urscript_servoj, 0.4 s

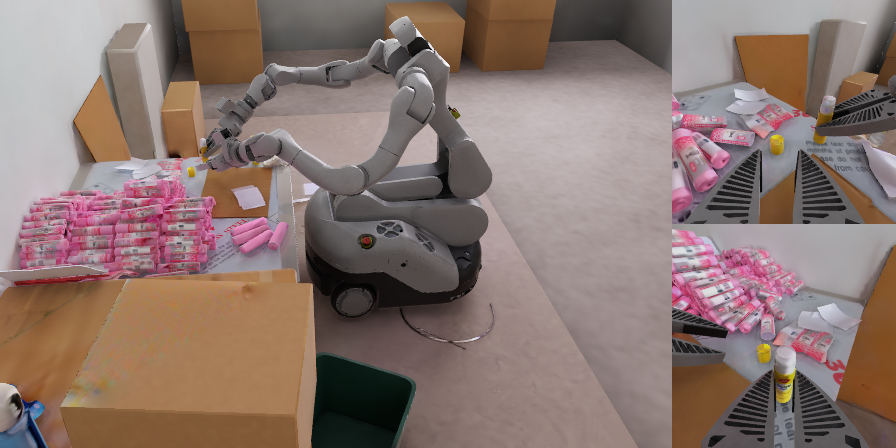R joints -19 -53 -28 -102 57 -48 6, 699 -178 54, 70 42 -57, 52 -85 0, 23. L joints 16 23 32 -98 -33 53 -11, 692 -58 65, 62 -61 -49, -69 -72 1, 45. Base. Camera 431 1846 1084, -9 -82 -56, -99 11 0
servoj([-0.3265, -0.9221, -0.4957, -1.7792, 0.9906, -0.8456, 0.1036]) # right
rq_move(205) # right
servoj([0.2836, 0.4047, 0.5638, -1.7131, -0.5807, 0.9170, -0.1972]) # left
rq_move(159) # left
set_base([0.000, 0.000, 0.0000])

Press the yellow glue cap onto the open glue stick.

servoj([-0.3323, -0.9219, -0.4995, -1.7749, 0.9851, -0.8358, 0.1053]) # right
rq_move(255) # right
servoj([0.2723, 0.3653, 0.5781, -1.6714, -0.5638, 0.9018, -0.1655]) # left
rq_move(154) # left
set_base([0.000, 0.000, -0.0004])
